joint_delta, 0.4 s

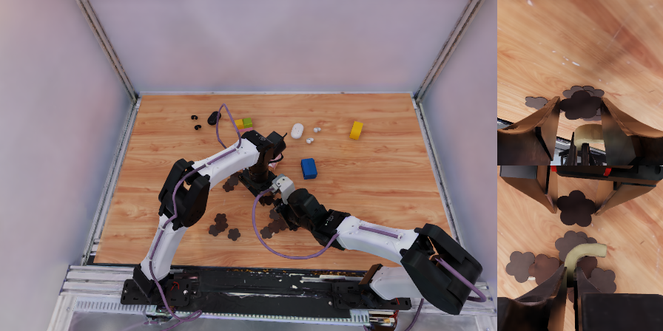R joints 49 76 30 7 4 3, 230 -62 62, 56 53 -64, 69 -72 1, 9. L joints -43 131 109 -70 1 -83, 289 -15 46, -4 1 -100, 65 -76 -3, 40. Camera -144 -19 973, 51 6 -86, 2 -100 -5

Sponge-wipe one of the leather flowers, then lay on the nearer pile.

R509522526513499503491 L514463495500513468488
